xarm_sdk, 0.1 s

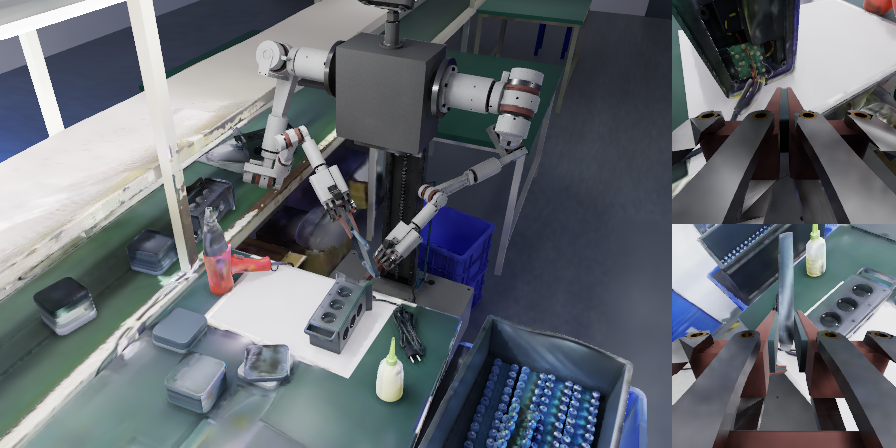R 312 43 239, 33 68 -65, 75 -61 -26, 12. L 258 76 53, 73 -39 -57, -47 -88 0, 0. Camera 1499 621 1166, -73 -39 -56, -47 88 0
right.set_servo_cartesian([311.8, 42.7, 238.7, -158.5, -45.7, 35.1])
right.set_gripper_position(134)
left.set_servo_cartesian([258.4, 75.6, 53.1, 179.8, -55.5, -27.8])
left.set_gripper_position(0)

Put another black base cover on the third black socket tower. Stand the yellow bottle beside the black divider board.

right.set_servo_cartesian([310.1, 43.1, 236.0, -160.6, -45.4, 38.8])
right.set_gripper_position(0)
left.set_servo_cartesian([256.8, 62.9, 55.0, 180.0, -55.7, -28.3])
